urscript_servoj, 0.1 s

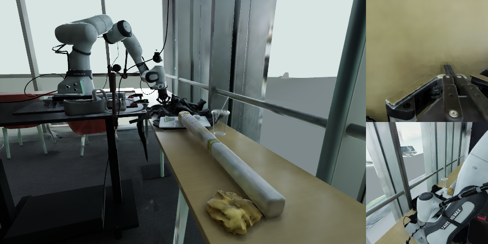R joints 54 67 -19 -91 38 159 104, 553 366 14, 13 2 -99, 99 -4 13, 0. Camera 258 -1316 372, 25 93 -28, 96 -26 0
servoj([0.9430, 1.1710, -0.3335, -1.5857, 0.6572, 2.7672, 1.8194])
rq_move(254)

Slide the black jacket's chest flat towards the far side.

servoj([0.9455, 1.1943, -0.3700, -1.5438, 0.6442, 2.7277, 1.8674])
rq_move(255)
